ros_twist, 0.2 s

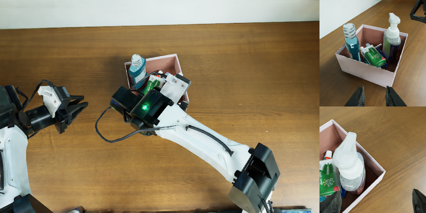R 340 -28 202, 60 -43 -67, -56 -83 3, 65. L 328 229 232, 51 -79 -34, -84 -54 -1, 20. Camera 39 35 907, 37 -2 -93, -4 -100 1

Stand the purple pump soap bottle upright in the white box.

right_twist: {linear: {x: -0.065, y: -0.037, z: 0.056}, angular: {x: 0.02, y: -0.01, z: -0.04}}
right_gripper: {position: 0.066}
left_twist: {linear: {x: 0.000, y: 0.000, z: 0.000}, angular: {x: 0.00, y: 0.00, z: 0.00}}
left_gripper: {position: 0.019}
